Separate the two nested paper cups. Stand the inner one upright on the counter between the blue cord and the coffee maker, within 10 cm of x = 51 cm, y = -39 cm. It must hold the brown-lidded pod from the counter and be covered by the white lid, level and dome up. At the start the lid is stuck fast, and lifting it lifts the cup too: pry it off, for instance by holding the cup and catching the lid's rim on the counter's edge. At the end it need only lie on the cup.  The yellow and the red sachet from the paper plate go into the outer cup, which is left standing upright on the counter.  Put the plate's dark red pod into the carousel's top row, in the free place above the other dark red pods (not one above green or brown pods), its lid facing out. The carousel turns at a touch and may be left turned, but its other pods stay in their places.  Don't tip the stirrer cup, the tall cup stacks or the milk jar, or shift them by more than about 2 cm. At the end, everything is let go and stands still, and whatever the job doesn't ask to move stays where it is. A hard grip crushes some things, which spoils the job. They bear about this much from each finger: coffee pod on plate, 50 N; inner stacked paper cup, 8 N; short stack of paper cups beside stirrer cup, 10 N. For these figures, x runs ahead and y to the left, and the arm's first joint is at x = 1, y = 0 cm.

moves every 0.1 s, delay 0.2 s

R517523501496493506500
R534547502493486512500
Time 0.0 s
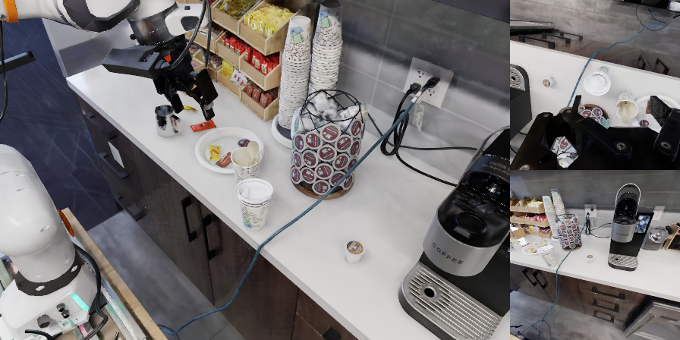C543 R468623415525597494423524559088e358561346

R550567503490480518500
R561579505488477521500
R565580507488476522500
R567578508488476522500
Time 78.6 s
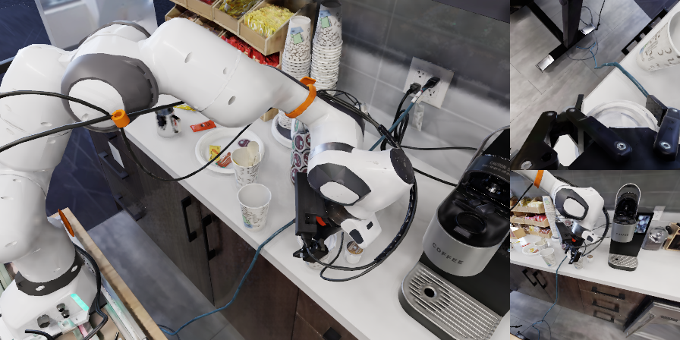C543 R520693392455587520505480598083e446576381

R498498499
hold
hold
hold
hold
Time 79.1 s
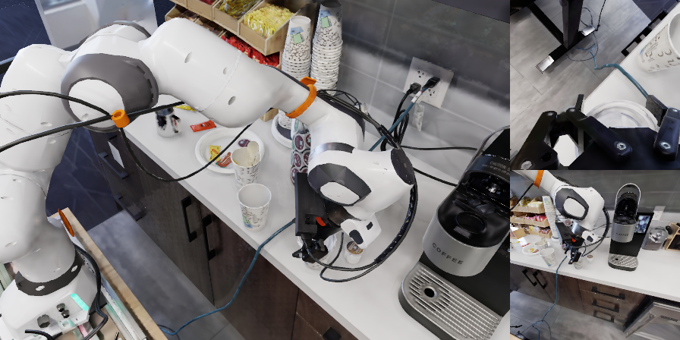C543 R519693391454587520504480598083e446576381

R500491500
R500483500
R501479498499496500490
R501477496498492499490
R503482489496481499490
R505488483494472499490
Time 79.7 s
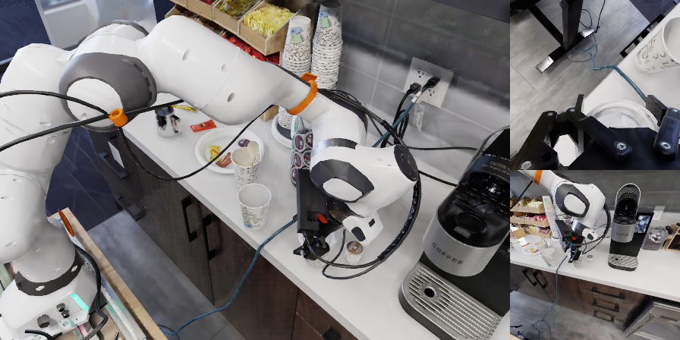C543 R520690392453586520503479598083e446575381

R508493481493465499490
R511498481493463499490
R514502481493461498490
R515504481494461498490
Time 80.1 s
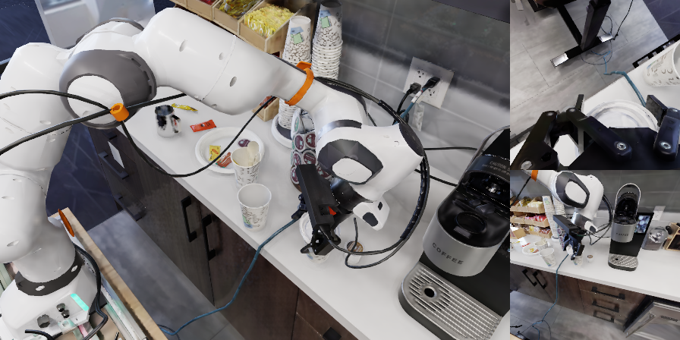C543 R521685387452587504477483596083e446575383

R517505482494461498490
R521506483495461497490
R523507484496460496490
R523507485497460496490
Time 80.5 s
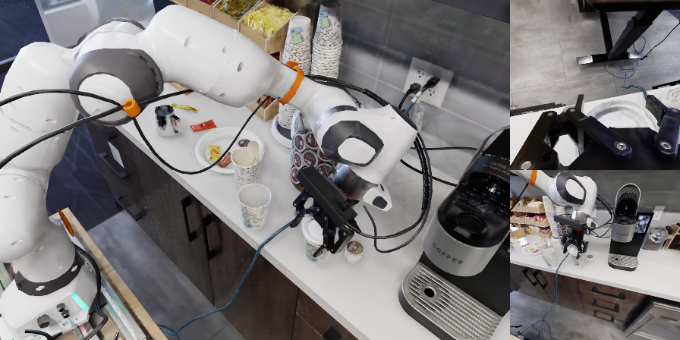C543 R524685382455587482442487581082e446576386

R516507490498471496490
R508506495499483497490
R502503498499491498490
R501501498499494497490
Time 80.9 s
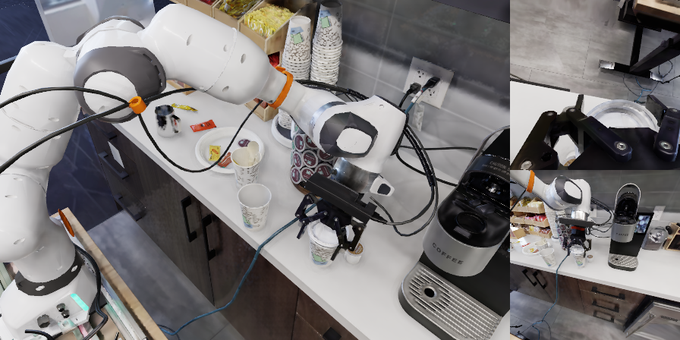C543 R530686378465587466419490558082e446577388

R501501499499496497490
R501501500499496497490
R499500500500497498490
R498499501
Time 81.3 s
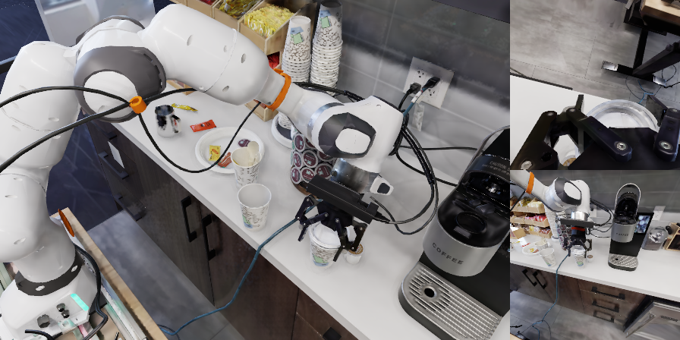C543 R531687377467588464416491554082e445576388

R498498500
R499499499
hold
hold
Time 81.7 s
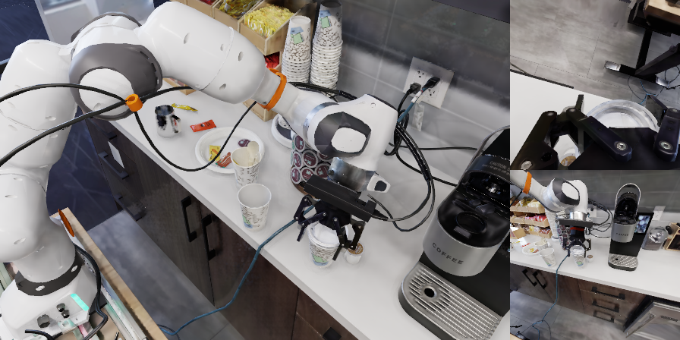C543 R531686378469588464415492552082e444575388

hold
hold
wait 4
R501507499498500501490
R501513497496500502490
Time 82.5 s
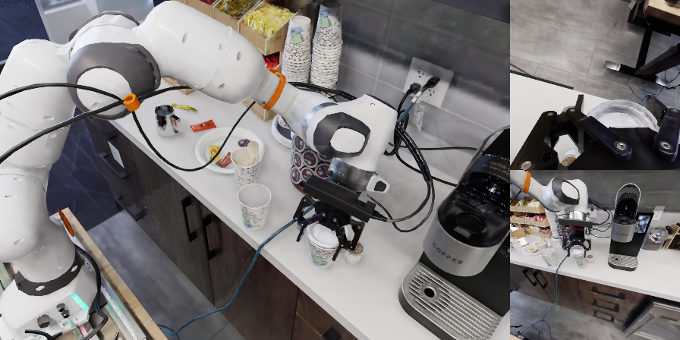C543 R530686377469588464415492552082e444575387

R501517496495500503490
R501519496494501503490
R503516498495501502490
R505512500496501501490
R506506501497501500490
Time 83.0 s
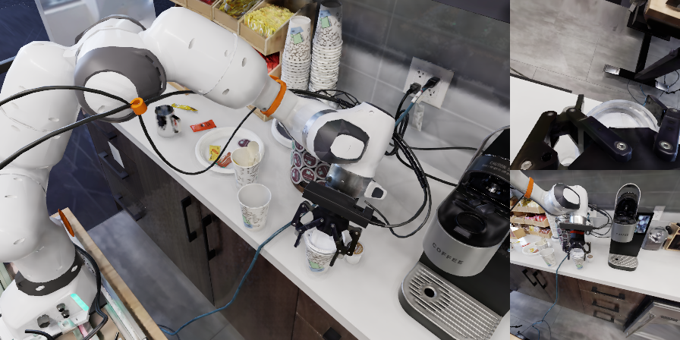C543 R529691376467586461415491551082e446577388

R506502502497502500490
R506500502497502499490
R506499502
R505499501
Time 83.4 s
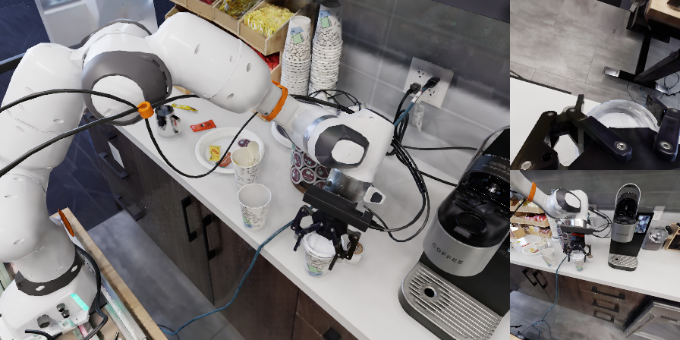C543 R529693376466585460415490552082e447578389

R505500501
R503500501
hold
hold
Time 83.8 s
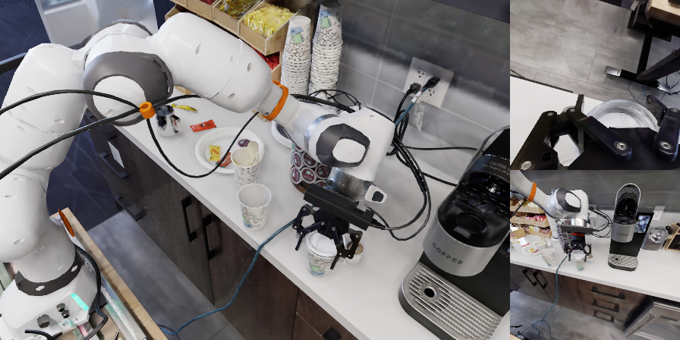C543 R530693376467586460415492552082e447579389

R500499498
R499499498
hold
hold
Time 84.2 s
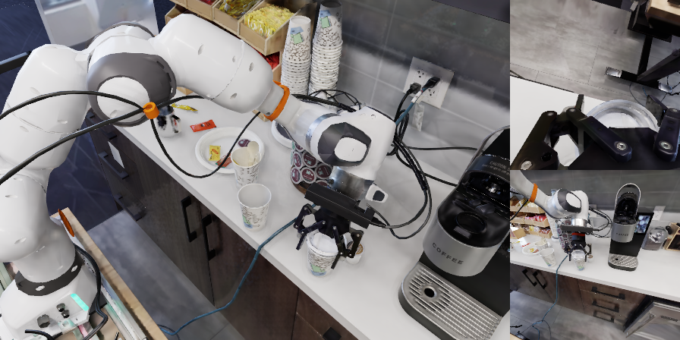C543 R531693376467585459416493553082e448580390

hold
hold
hold
R499500500501499500514
R499500500501500500506
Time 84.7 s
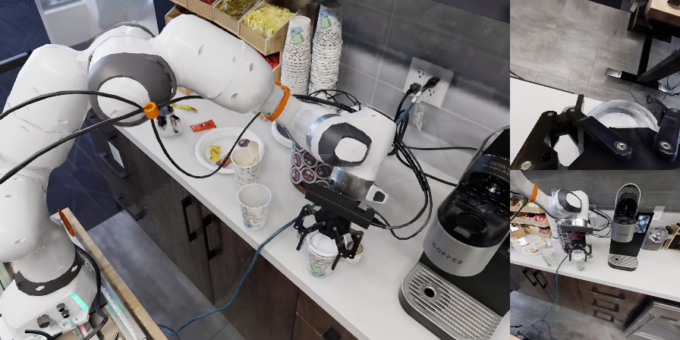C543 R531693376466585458416493553082e448580390

R499500500501500500506
hold
hold
hold
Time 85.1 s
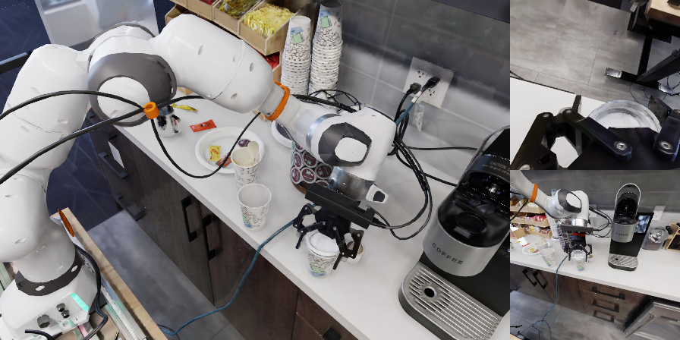C543 R531693376466584458416493553088e448580390

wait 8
R500501502502500499500
R501501503504500498500
R502502504505500497500
R502503504506500496500
R501502503504500496500
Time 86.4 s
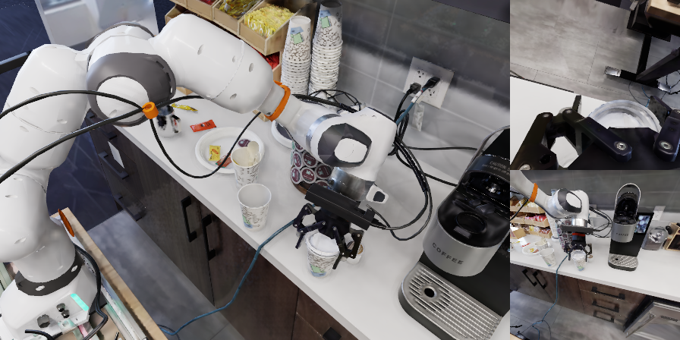C543 R531693376467585460416492553088e448580389

R500502502503500497500
R500501503
R500501503
R500501503
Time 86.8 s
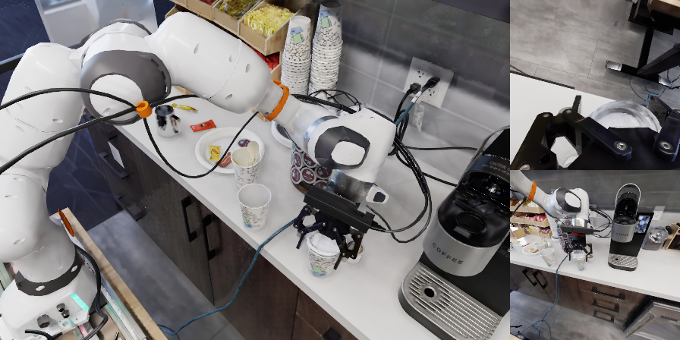C543 R531693377469588463416492553088e447578388

R500502503
R500501502
R500501502
hold
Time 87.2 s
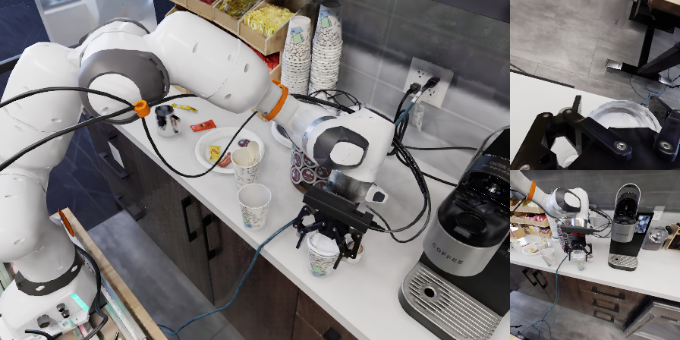C543 R531694377470588464415493553088e447578388

hold
hold
R500500500499500500488
R500500500499500500488
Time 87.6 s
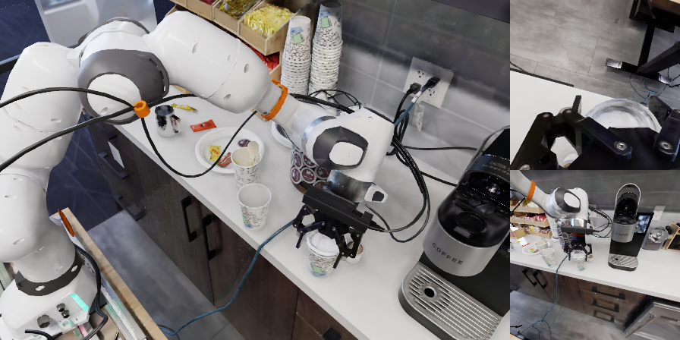C543 R531694377470589464415492553088e446577388

R500500500499500500491
R500500499499500500493
R500500499499500500493
R500500499499500500493
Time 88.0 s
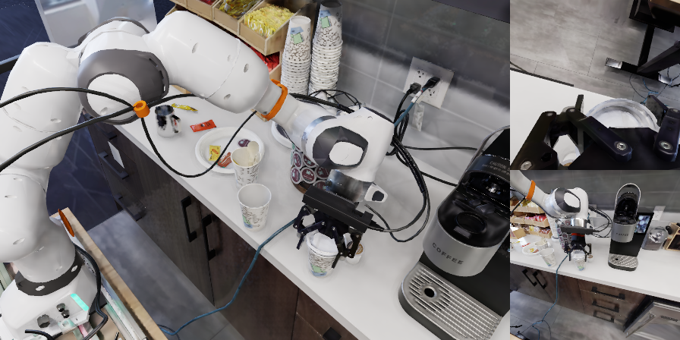C543 R531694378470589464415492553083e446577388

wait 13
R499507500501500501490
R498514500501501502490
R496520502502501503490
R493527503502501504490
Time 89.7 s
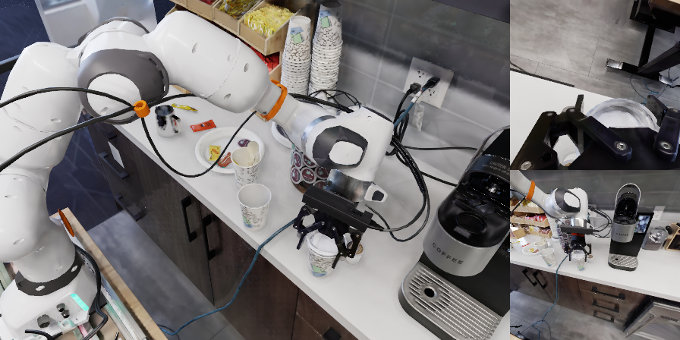C543 R531694377470588464415493553083e446577388

R490532505503501505490
R487538506504500506490
R484543508504500507490
R482548510505500508490
R479551511506501509490
R476555513506501510490
R475557514507501510490
R473559516507501511490
R471559517507501511490
R469559518508501512490
R468559519508501512490
R467559520508501512490
R466559520508501512490
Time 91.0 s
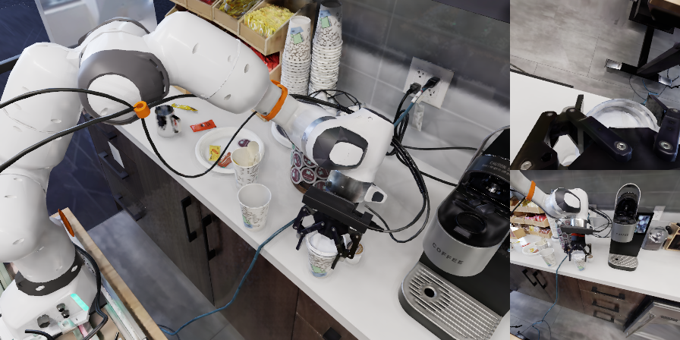C543 R531694377470588464415492552083e446577388

R466559520508501512490
R466559520508501512490
R466559520508501512490
R466559520508501512490
R466559520508501512490
R466559520508501512490
R466559519507501512490
R466559521508502513490
R466558522509502514490
R465558523509502514490
R466558523509501515490
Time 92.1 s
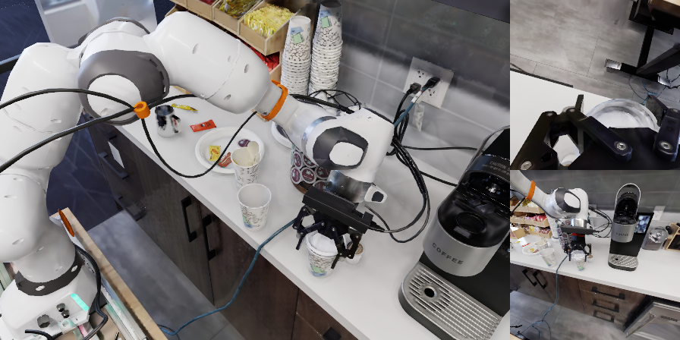C543 R531694377469588464415491552083e447578388

R466558522509501515490
R466558523510501515490
R466558522509501514490
R467559522509501514490
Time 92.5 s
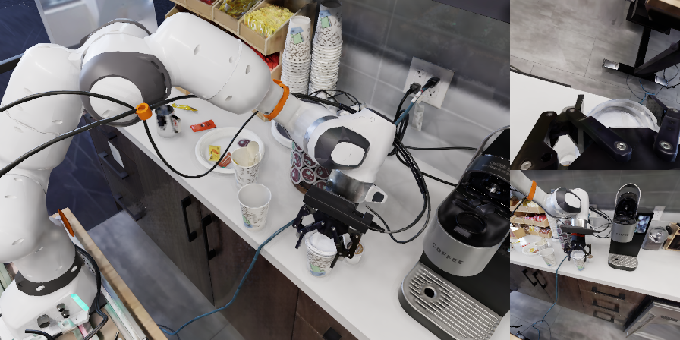C543 R530694378468588465415490552083e447578388

R467559522509500514490
R467559522509500513490
R467559522509500513490
R467559522509500513490
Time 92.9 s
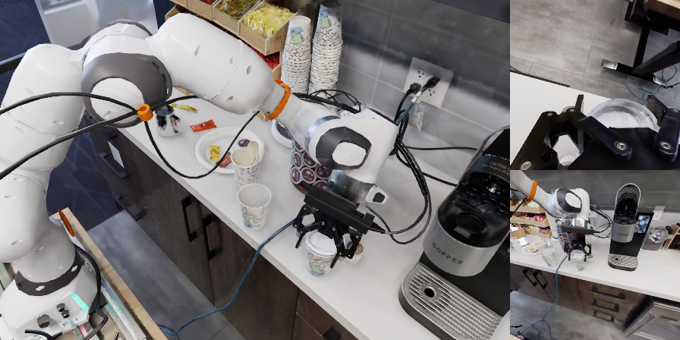C543 R530694378467588466416489553083e447578388

R467559522509500513490
R467559522509500513490
R467559522509500513490
R467559522509500513490
R467560522509500513490
R467560522509500513490
R467561522509500513490
R467561522509500513490
R467561522509500513490
R467561522509500513490
R467562521509500513490
R468562521509500513490
R468562521509500513490
R468562521509500513490
R468562521509500513490
R500500500500500500490
hold
R500500500
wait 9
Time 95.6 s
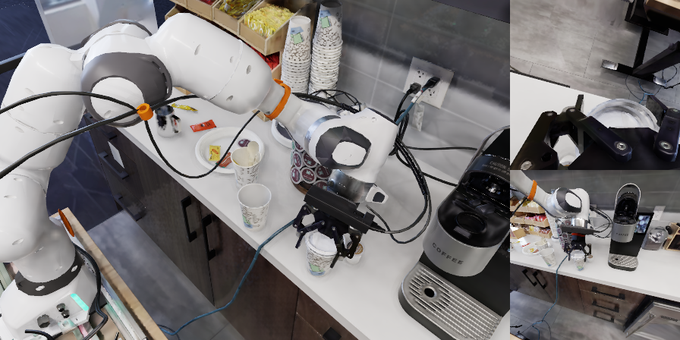C543 R530694378467588465416489553083e447578388

R500498500
R500496501
R501496501
R502496501500500499490
R502497501500500498490
R503497500500500497490
R503498501
R503500501
R502499501
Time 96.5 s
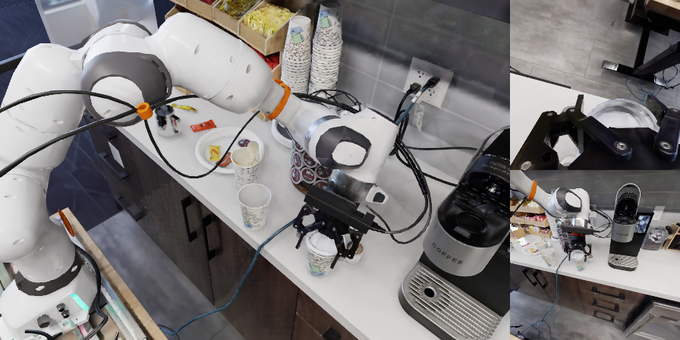C543 R530693377467588465416490553083e447578388

R502499501
R502499501
R502499501
R502499501
hold
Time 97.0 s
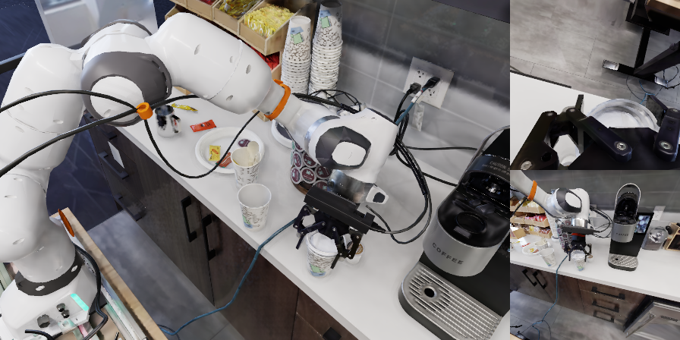C543 R531694377467588465416490553083e447578388

hold
hold
R499498499
R500498499
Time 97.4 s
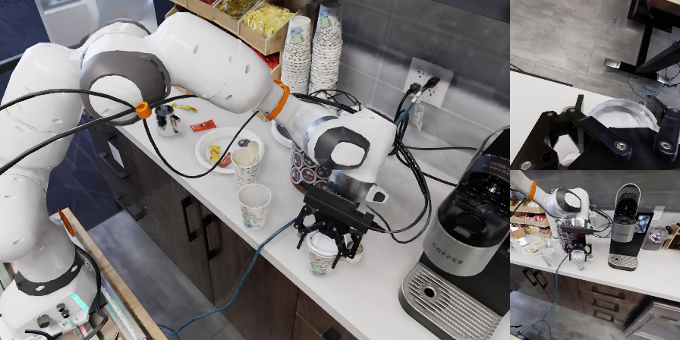C543 R531694378469588465416491553083e447578388

hold
hold
hold
hold
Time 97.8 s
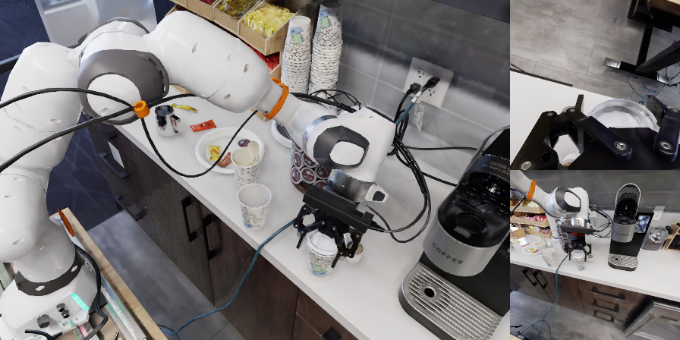C543 R531693378469589465416491553083e446577388

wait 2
R498507501
R496515503501499502490
R494522505501499503490
R493527507502499504490
R489535509503500505490
R486543512504500506490
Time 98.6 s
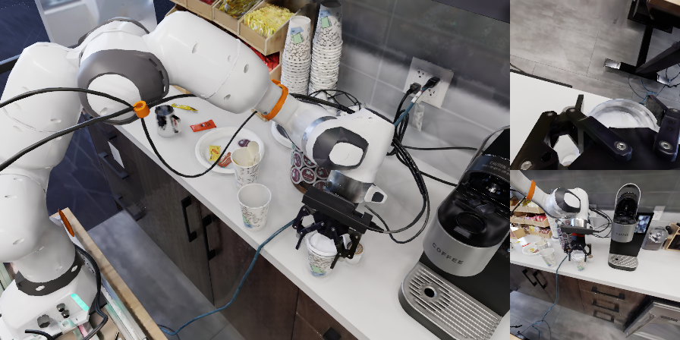C543 R531694377469588465415491553083e446577388

R483550514505500507490
R480556516505500508490
R477559518506500509490
R474562520506500510490
R472563521507500511490
R472563521507500511490
R472563521507500511490
R472563521507500511490
R472563521507500511490
R472564521507500511490
R472564521507500511490
R472564521507500511490
R472564521507500511490
R472564521507500511490
R472564521507500511490
R472564521507500511490
R472564521507500511490
R472564520507500511490
R500500500500500500490
hold
R500500500
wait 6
R499506501
R497513502
R495519503501500502490
R492526505502500503490
R490532507502500504490
R487538508503500505490
R484542510504500506490
R481547512504500507490
R479551513505500508490
R476554515505500509490
R474556517506500510490
R472558518506500510490
R470558519507500511490
R468558520507500512490
R466558521508500512490
R465558522508500513490
R464558523509500514490
R463558523509500515490
R463558524509500515490
R463558524509501516490
R463558523509501515490
R464558523509501515490
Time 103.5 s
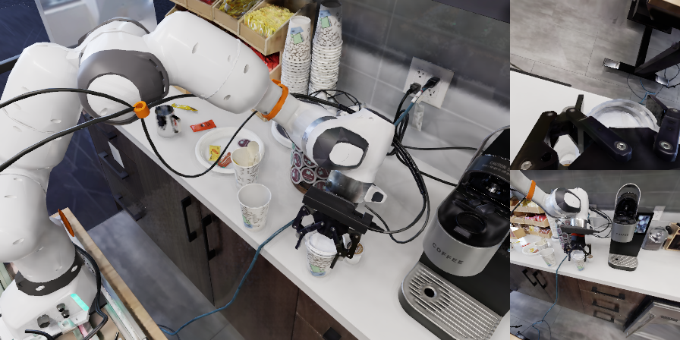C543 R530694378469588466415490552083e446577388

R465558522508501515490
R465558522508501514490
R465558522508501514490
R465558522508501514490
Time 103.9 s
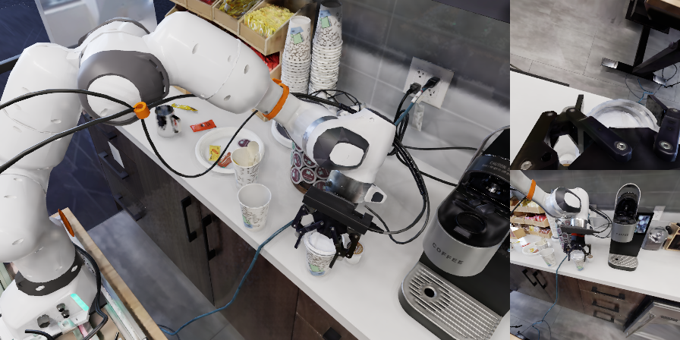C543 R530694378468588466415489552083e447577388

R465558522508501514490
R465558522508501514490
R465558522509500515490
R464558523509500516490
R464558523509501516490
R465558523509501516490
R465558523508501515490
R465558522508500515490
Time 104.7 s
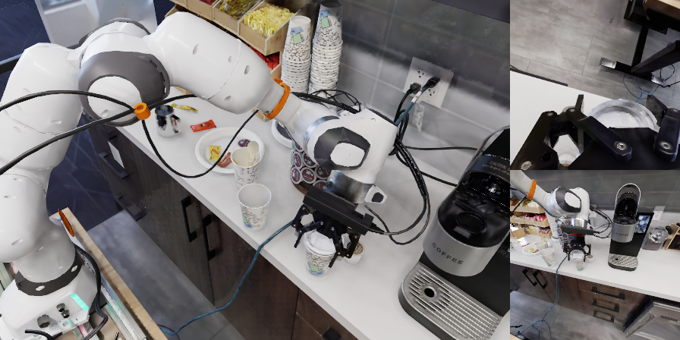C543 R530694378467588467415487552083e447578387

R466558522508500515490
R466558522508500515490
R466558522508500514490
R466558522508500514490
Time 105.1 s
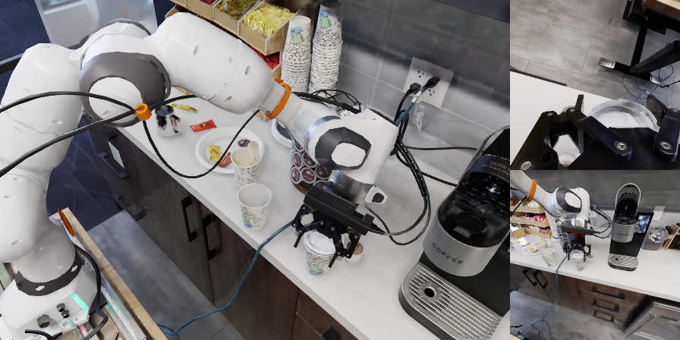C543 R529694378466588467416486552083e447578387

R466558522508500514490
R465558523509500515490
R464558523509500517490
R464558523509500516490
R464558523509501516490
R465558523509500515490
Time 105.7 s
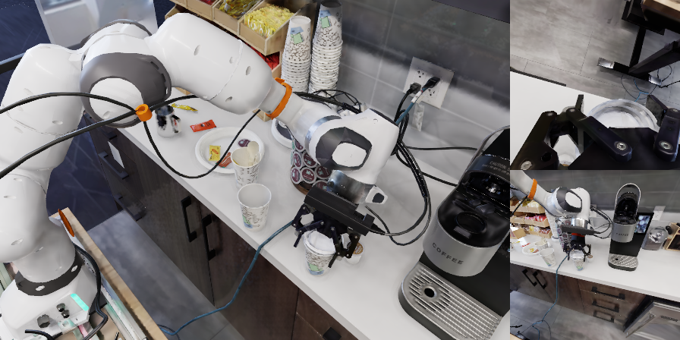C543 R529693379465588468416485552083e447578387

R465558523509500515490
R465558523508500515490
R465558523508500515490
R465558523508500515490
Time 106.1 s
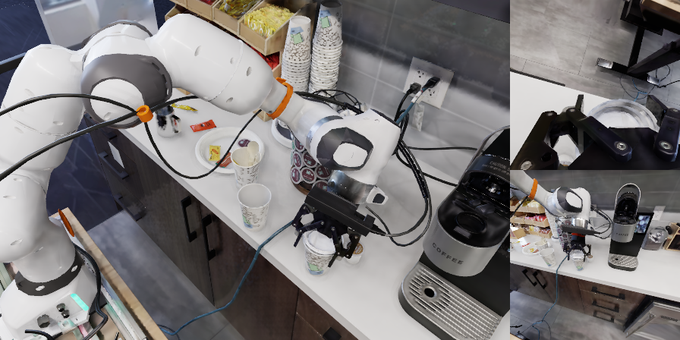C543 R529693379464588468416485552083e448578387

R465558523508500515490
R465558523508500514490
R465558523509500516490
R464557523510500517490
R464558523510500517490
R465558523509500516490
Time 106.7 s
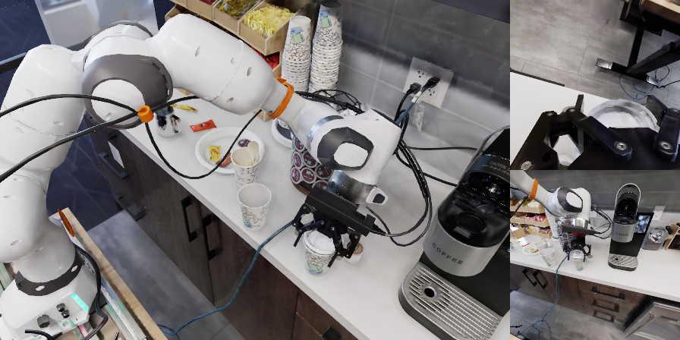C543 R529693379464588468416484552083e448579387

R465558523509500515490
R465558523509500514490
R465558523509500514490
R465558523509500514490
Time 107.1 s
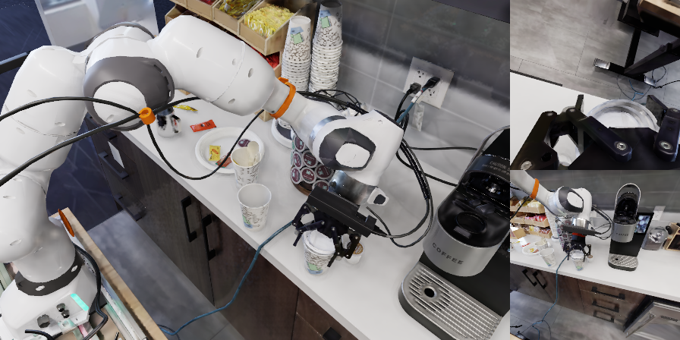C543 R529693379462587469416482552083e448579387

R465558523509500514490
R465558523509500514490
R465558523509500515490
R464557523510500517490
R464557523510501517490
R465558522509501516490
R466559521509501514490
R467559521508500514490
R467559521508500514490
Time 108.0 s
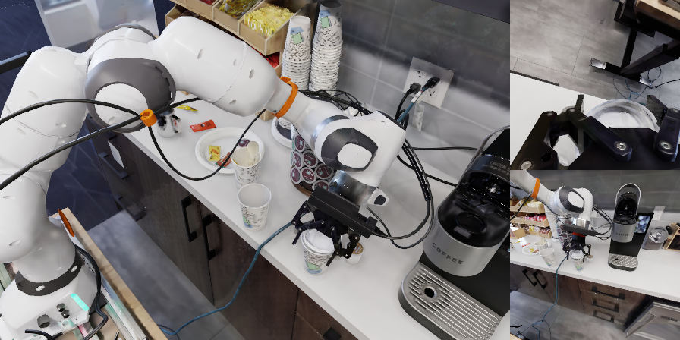C543 R528693379460587471417479551083e449580387

R467559521508500514490
R467559521508501513490
R467559521508501513490
R473548517506501511490
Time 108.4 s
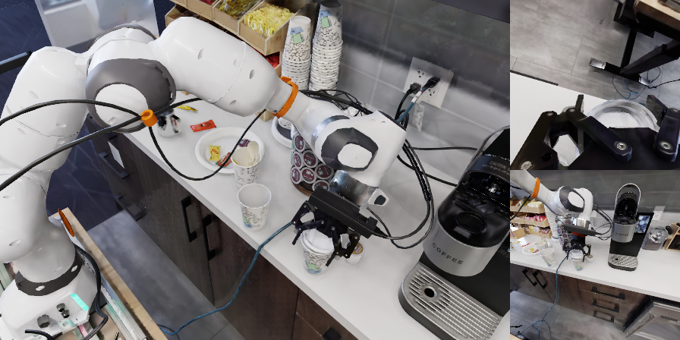C543 R528693379460587471417478551083e449580387

R479537513505500509490
R485526509503500506490
R491515506502500504490
R495505503501500502490
R500495500500500500490
R499489500
R499483500
R498474500
R497465500
R498471500
R499480501
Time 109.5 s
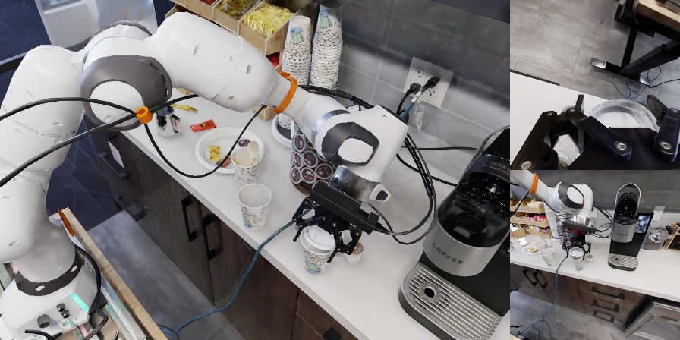C543 R528689379461587471417479551083e448578386

R499490500
R499496500
hold
hold
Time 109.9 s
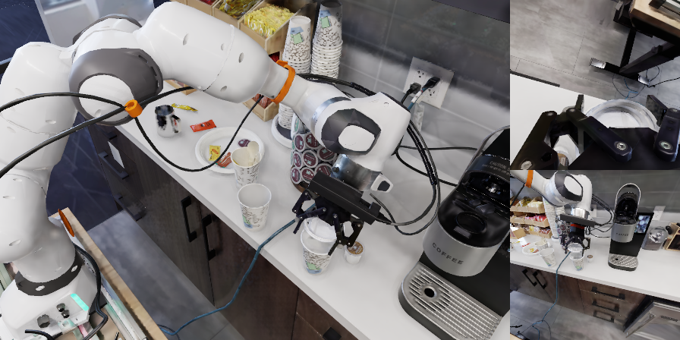C543 R528683380461588471417480551083e445576386

R502499500
R503499500
R503500500
R503501500
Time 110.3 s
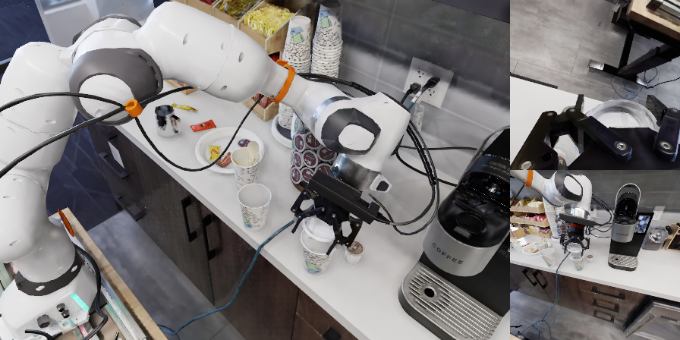C543 R527682380460587471417479552083e445576386

R502502500
R502502500
hold
hold
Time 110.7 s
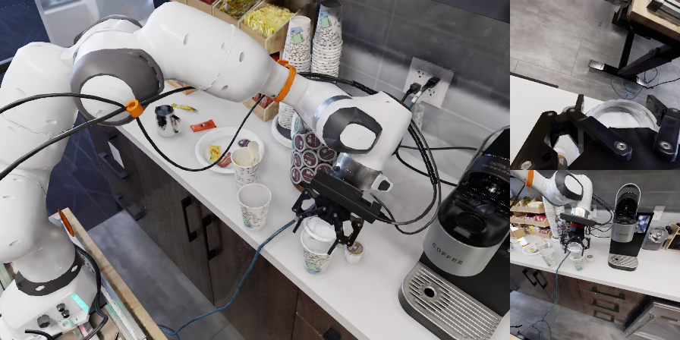C543 R528682379460587471417478551083e446576386

hold
hold
hold
R514501486501496496490
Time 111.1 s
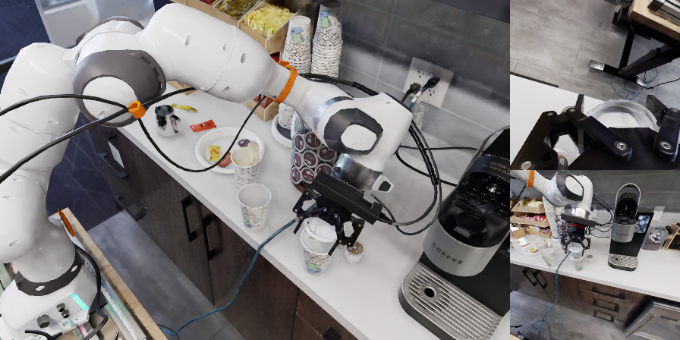C543 R528683379460587471417478551083e446577386

R529503472501493491490
R543504459502490487490
R549506453503489485490
R550508452503489485490
R550510454502488485490
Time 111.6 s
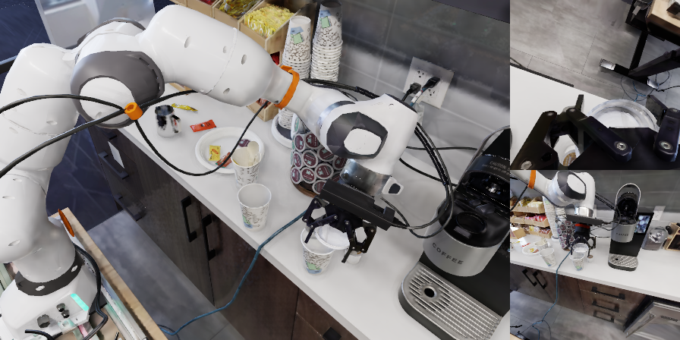C543 R536682372469590469412485545083e447577384

R540522466502490488490
R530533479501493491490
R518548492501495494490
R511558501501497496490
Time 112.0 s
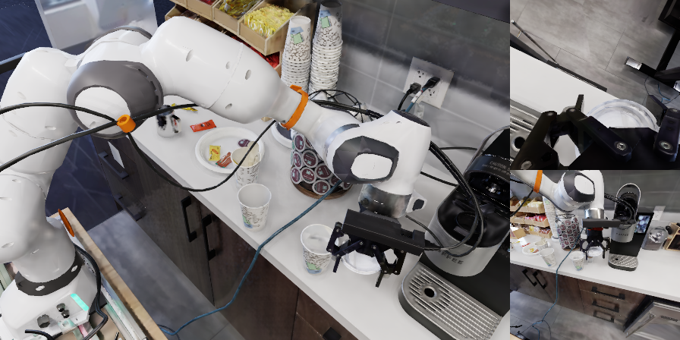C543 R550685358484593468406496535083e449578380

R506564505501498498490
R503566506
R503557507
R504547507501501497490
